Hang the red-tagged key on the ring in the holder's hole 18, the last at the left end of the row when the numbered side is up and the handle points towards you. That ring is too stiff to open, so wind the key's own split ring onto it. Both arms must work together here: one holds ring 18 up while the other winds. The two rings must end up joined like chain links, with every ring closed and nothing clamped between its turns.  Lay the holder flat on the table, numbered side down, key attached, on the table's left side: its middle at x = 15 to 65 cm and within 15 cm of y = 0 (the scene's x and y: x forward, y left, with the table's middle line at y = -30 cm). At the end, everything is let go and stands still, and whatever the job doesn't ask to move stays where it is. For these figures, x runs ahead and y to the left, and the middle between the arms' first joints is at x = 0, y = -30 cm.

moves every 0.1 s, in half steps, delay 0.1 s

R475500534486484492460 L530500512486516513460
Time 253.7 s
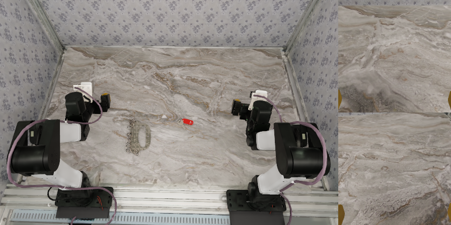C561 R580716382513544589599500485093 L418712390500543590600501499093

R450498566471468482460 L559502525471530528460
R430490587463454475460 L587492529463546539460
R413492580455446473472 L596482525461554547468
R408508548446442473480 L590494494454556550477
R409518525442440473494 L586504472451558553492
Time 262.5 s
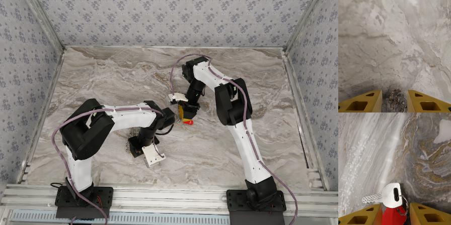C561 R510732369464578449473544586021 L467731330472594479422465448017

R499500506504498497488 L500500500500500500490
R501500503504498497490 L500500500500500500492
R502498501502498496493 L500500500500500500495
R502498501502498496495
hold
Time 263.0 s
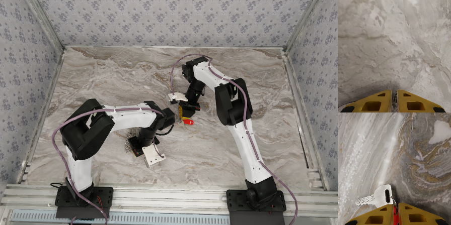C561 R509733369464578450473543586004 L467731330472594480422465448003

hold
hold
R502498501502498496504 L500500500500500500504
hold
hold
hold
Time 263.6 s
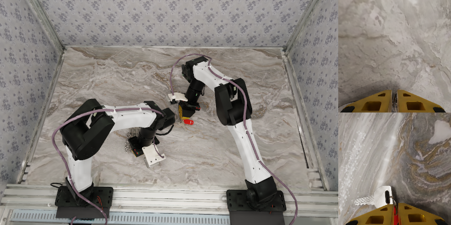C561 R509733369465579450472542586003 L466731330472594480422465448003

hold
hold
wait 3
R501498498510502507500
R501498498520502513500
R500498500531500519500
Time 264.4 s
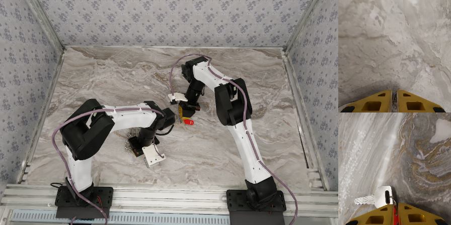C561 R510733368465579450472543586003 L466731330472594480422465448003

R495496518545500527500
R490496531552500530500
R488494534555498532500
R484494537554498534500
R484494537554498534500
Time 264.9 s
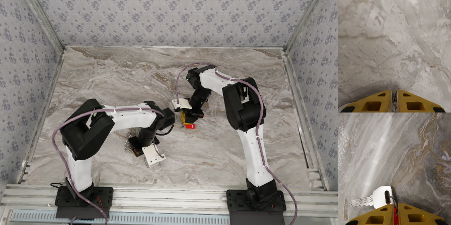C561 R511732364458582462469526591003 L466731330472594480422465448003

R486494538544498528500
R487494541534498521500
R488496539525498516500
R493496530521500511500
R497496523516500509500
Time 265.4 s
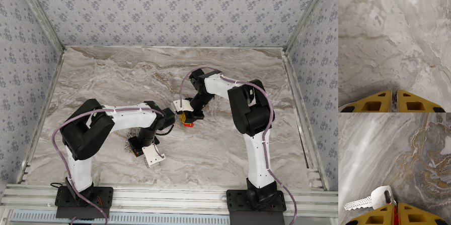C561 R509732366449582475466508594003 L466731330472594480422465448003

R501496519514500508500
R502496517512500507500
R502496517512500507500
R502496517511500504514
R501496514510500503506
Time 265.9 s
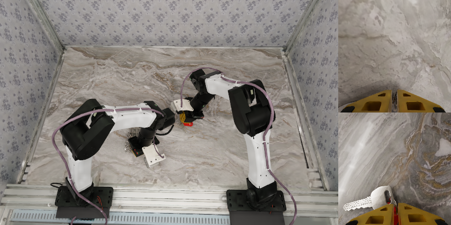C561 R509732367447582476466505594005 L466731330472594480422465448003

R501496510508500502500
R495490504
R495488502
R495488502
R496488500
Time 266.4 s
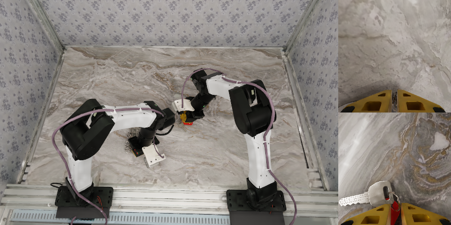C561 R510733368447583480466501594009 L466731330471594480422465448003

R496490498
R496490498
R496492498
R497496496
R497498496
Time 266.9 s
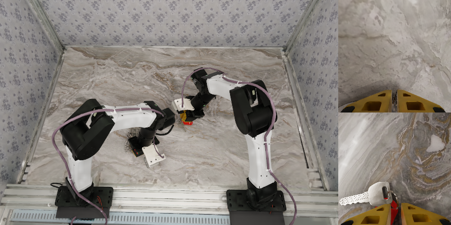C561 R510732369447583481466500594009 L466731330471594480422465448003

R497498496
R497498496
R497498496
hold
hold
hold
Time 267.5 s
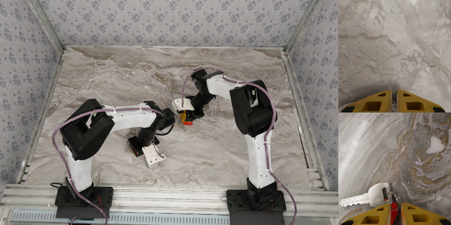C561 R509732369446582480466500594009 L466731330471594480422465448003

R499502497492492493500
R500502496484484487500
R499506497480476482500
R507528488474472477500
R515546467466470470500
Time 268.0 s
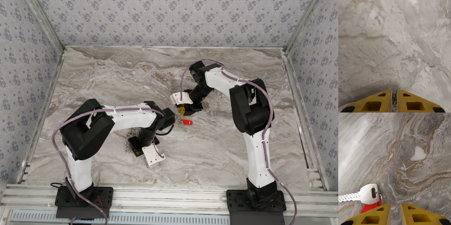C561 R507726373448582476460502591009 L466731330471594480422465448003

R518548458464468467500
R518540458464466467500
R520536459464466467500
R523534458470474472500
R528534456474482477500
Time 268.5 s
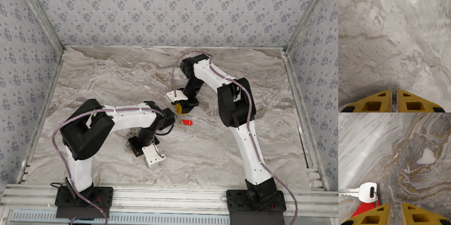C561 R506728373462583460447516584009 L466731330471594480422465448003

R530532457479488480500
R523532469484490482500
R517534477488492484500
R515534481489492487500
R511532483491494488500
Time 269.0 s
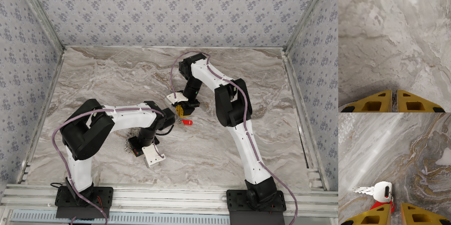C561 R508730369469582452445525579009 L466731330471594480422465448003

R509520487493496492500
R506508494
hold
hold
hold
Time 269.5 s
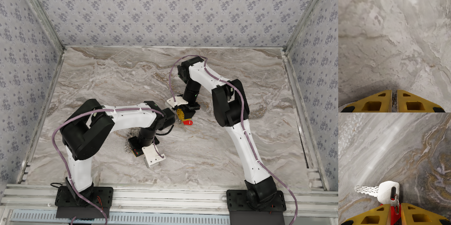C561 R510733367473582449444530577009 L466731330471594480422465448002

hold
hold
R497498501501500503491
R499498502501500503491
hold
hold
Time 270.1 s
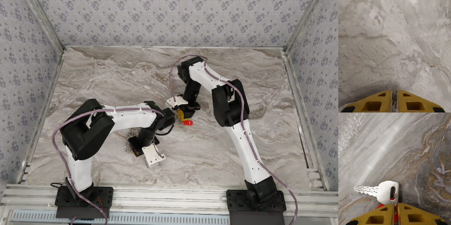C561 R510733367473582449444530577003 L466731330471594480422465448002

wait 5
R497496501 L502498501
R497494501504502502498 L502496501
R497490501504502505498 L502494501
R497486501506502506498 L502490501
R499482506511500506498 L502486501
R499476511517500507498 L502482501
R497470514520500509498 L502478501
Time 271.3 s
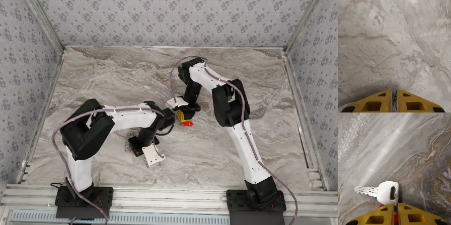C561 R510733366472580447444531577003 L466731330471594480422465448002

R495464513522500510498 L502472501
R493456517525500513498 L502466501
R493454517526500514498 L502460501
R492448519528500515498 L500452500
R490446518529500518498 L500446500
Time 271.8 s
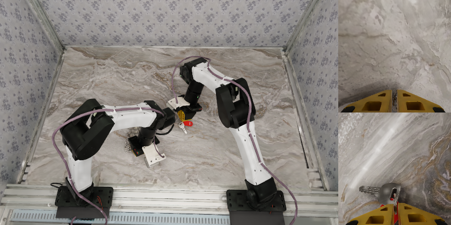C561 R510729365469583453442523578003 L467731330471594480422465448002

R490456518524500515498 L498450499
R490466518518500512498 L498454499
R492478519513500509498 L498460499
R494482515512502507498 L498462499
R495482513511502506498 L500464500
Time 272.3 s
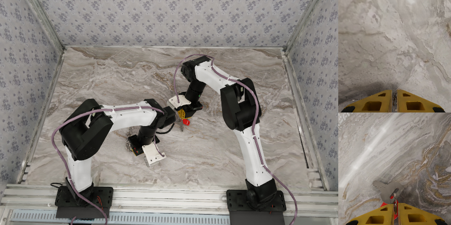C561 R509725366466585459441514579003 L466729330470593479422464449002

R496482511511502506498 L502464501
R496482511509502505498 L500468500
R498484508507502504498 L498480499
R499492506 L495492497
L496500498
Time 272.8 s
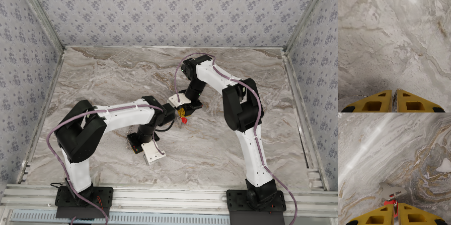C561 R508723367463586463441509580003 L467724330472594480422466448002

hold
R501504498
R501504498 L502504501
hold
hold
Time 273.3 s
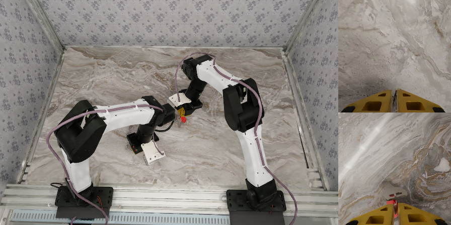C561 R508723368463586464441508580003 L466724330471594480422465448002

hold
hold
hold
hold
hold
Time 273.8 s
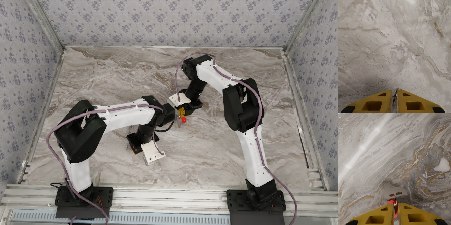C561 R508723368463586464441508580003 L466724330471594480422465448002

hold
hold
hold
hold
hold
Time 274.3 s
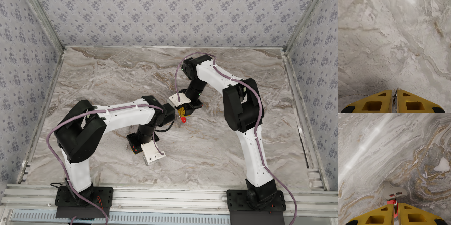C561 R508723368463586464441508580003 L466724330471594480422465448002

hold
hold
hold
hold
hold
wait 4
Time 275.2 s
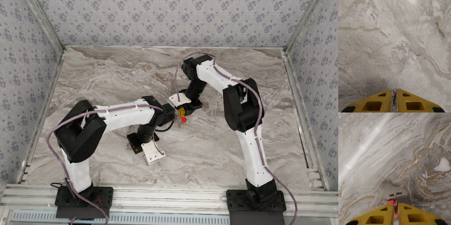C561 R508723368463586464441508580003 L467724330472594480422465448002

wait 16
R506488494513494489498 L500474509497486485490
R511474488526490478498 L499450518492472468499
R518460487540488469498 L501426523489462453499
R509436491553484470498 L504406525491458441499
R504426500560484469498 L512394516492462434499
R507432504563486468498 L514394508491464433499
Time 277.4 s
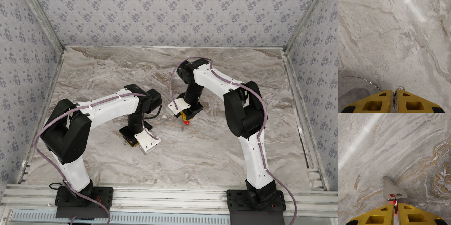C561 R511720363480594473437508577003 L465717335493597475430477433002

R508444502562486465498 L515394501488464434499
R507450499563486464498 L517394498487464432499
R499444497567484466498 L521394495487464432499
R491436495572484468498 L523394492487462432499
R481428492576484473498 L525400488483462434499
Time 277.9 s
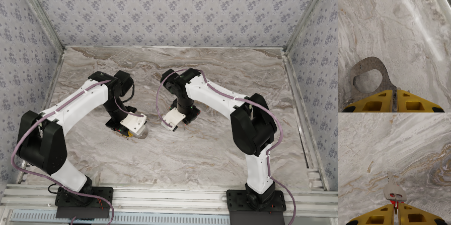C561 R511714356504600502427502568003 L464703339532591475447495415002

R473422492579484477498 L525406484478460436499
R464418492579484479498 L525416479473460440499
R460416490580484482498 L525420479471458441499
R456414490582482488498 L525422479470460443499
R453410486583482490498 L524422481469460444499
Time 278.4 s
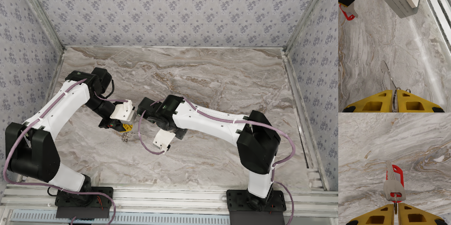C561 R504705347517590541415493552003 L464693339563575477470496405002

R448404487585482494498 L523422483470462447499
R441402486586484497498 L520422484470462447499
R439402487585484498498 L518424484470464450499
R434406487586484501498 L517426486470464450499
R428410486586486501498 L514426487470466450499
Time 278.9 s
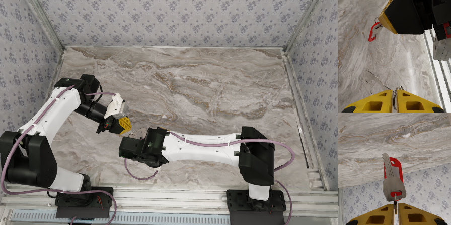C561 R493695338513564576406483530003 L465688336581555481490481402002

R421408482587486504498 L510428490470466450499
R417402477587484507498 L508428493473466449499
R421398473587484507498 L506428494473466449499
R448414483569488508498 L507434499484476457499
R469430494548494508498 L508440507498484467499
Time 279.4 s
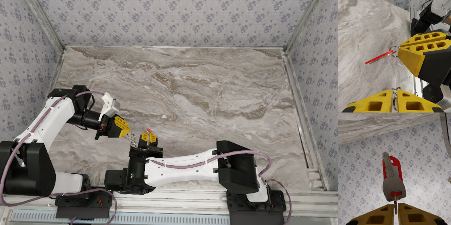C561 R479686332504527596403478510003 L465683333593536488504460409002

R485444503533498511498 L509448509504490475499
R489456503523500508498 L507454508509492480499
R490462501519500506498 L505458507511494481499
R493466501518500505498 L505460507512494482499
R493470501515500506498 L503464506511496483499
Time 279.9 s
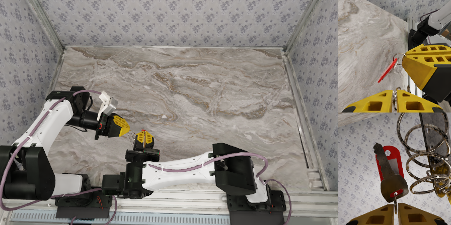C561 R477681332502515599403475506003 L466680333595530491506456410002

R496478500511500504498 L503472506508496486499
R496488500506500501498 L502482505506498489499
R496494498 L502490505503500495499
L501496503
hold
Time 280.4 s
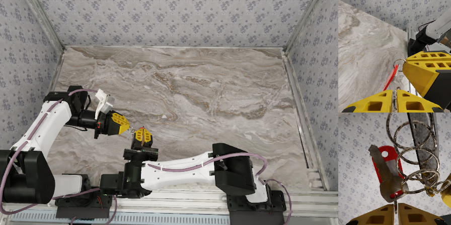C561 R476678333502509600404472504003 L466677334597524494505459409002

hold
hold
hold
hold
hold
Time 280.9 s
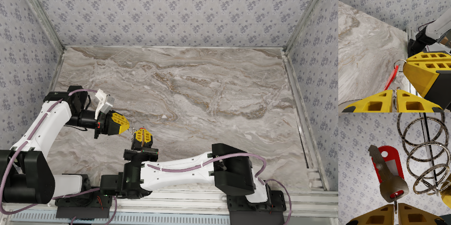C561 R476678332502509600404473504003 L466676334597524494504459409001

hold
hold
hold
hold
hold
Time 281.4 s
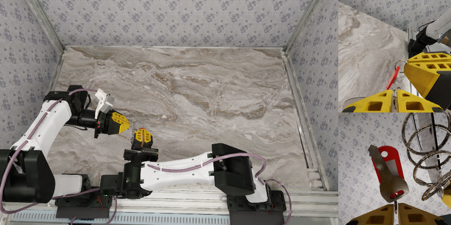C561 R476678332502509600404473504003 L466676335597524494504460408001

hold
hold
hold
hold
hold
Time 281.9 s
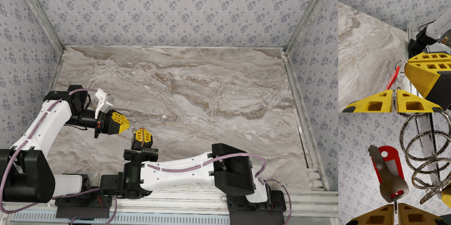C561 R476678332502509600404473504003 L466676335597524494504460408001

hold
hold
hold
hold
hold
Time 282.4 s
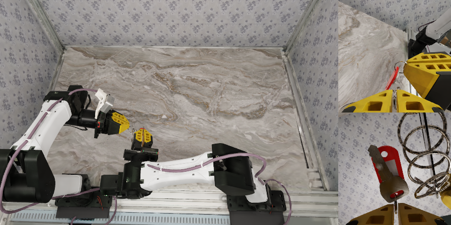C561 R476678332502510600404473504003 L466676334597524494504460409001

hold
hold
hold
hold
hold
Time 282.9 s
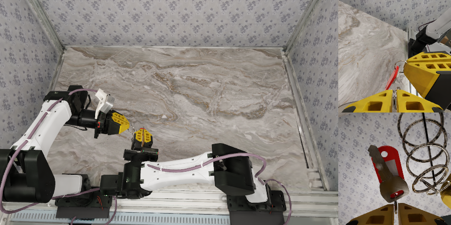C561 R476678332502510600404473504003 L466676334597524494504459409001

hold
hold
hold
hold
hold
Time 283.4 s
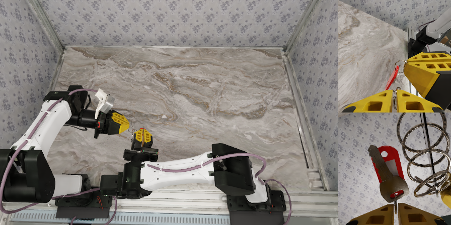C561 R476678332502510600404473504003 L466676334597524494504459409001

hold
hold
hold
hold
hold
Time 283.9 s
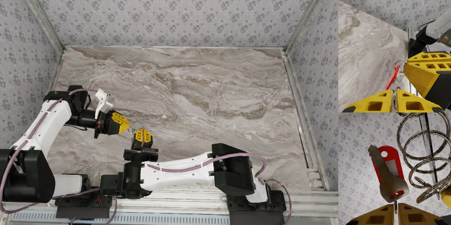C561 R476678332502510600404473504003 L466676334597524494504459409001

hold
hold
hold
hold
hold
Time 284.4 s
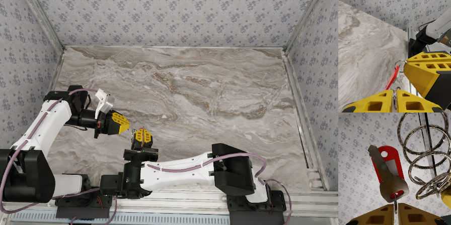C561 R476678332502510600404473504003 L466676334597524494504459409001

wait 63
R496500500 L499498497501498498499
R490500497500498500498 L499498493
R487498495 L499498490501494498499
R485498494498496499498 L498496487502494496499
R484498491 L497498485502492496499
R483498493 L498500487502492496499
R484498491497496501498 L500500488503492495499
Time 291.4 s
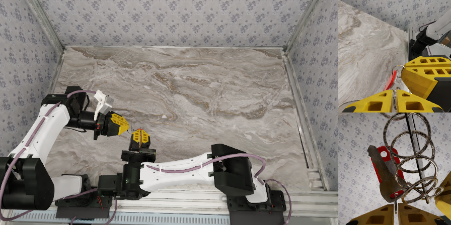C561 R474678332500510600404473503003 L466676333597524496507459409001

R483500493 L499498490503492495499
R489504494 L498498495503494495499
R493504496 L499500497501496494499
R495504497
R495504497
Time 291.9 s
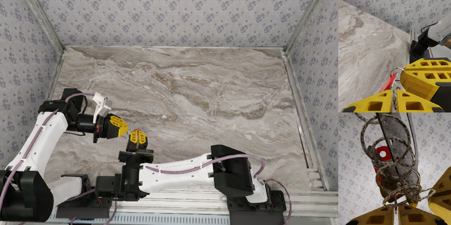C561 R472677331499510600404473502003 L466676332597524499510459409001

R495504497 L501498498503500495499
R496504498 L501498498503500495499
L501498498503500495499
hold
hold
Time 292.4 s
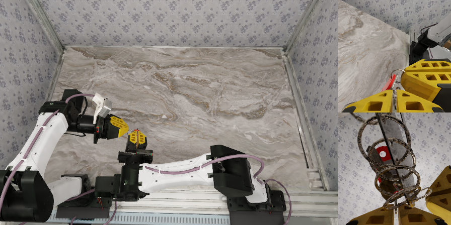C561 R472678331499511599404473502003 L466676331597523500509459409001

L500496500
hold
hold
hold
hold
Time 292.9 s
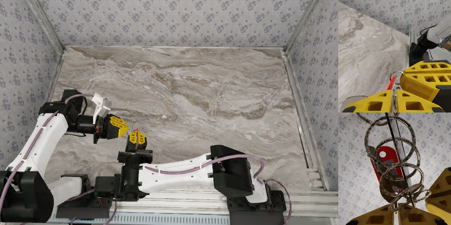C561 R472678331499511599404473502003 L466676331598522500509459409001

hold
hold
hold
hold
hold
